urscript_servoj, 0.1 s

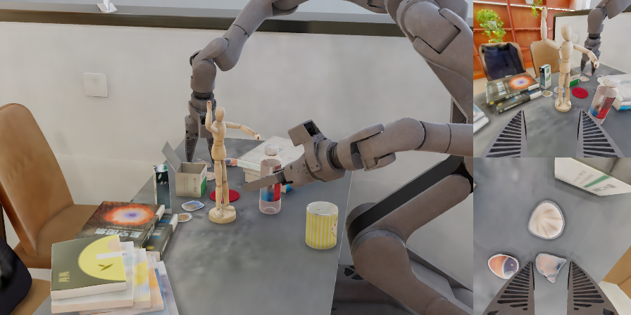R joints 46 -15 -133 -73 30 -37 55, 574 -191 28, 6 -25 -97, 97 24 0, 68. L joints 103 34 -49 -131 -32 26 -54, 373 315 185, 66 -56 -50, -64 -77 1, 99. Camera 363 1788 845, 5 -92 -38, -100 -5 0
servoj([0.8036, -0.2604, -2.3157, -1.2680, 0.5204, -0.6404, 0.9683]) # right
rq_move(111) # right
servoj([1.8014, 0.5864, -0.8576, -2.2875, -0.5637, 0.4603, -0.9361]) # left
rq_move(44) # left

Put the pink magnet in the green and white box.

servoj([0.7914, -0.2574, -2.3156, -1.2620, 0.5185, -0.6378, 0.9597]) # right
rq_move(107) # right
rq_move(43) # left
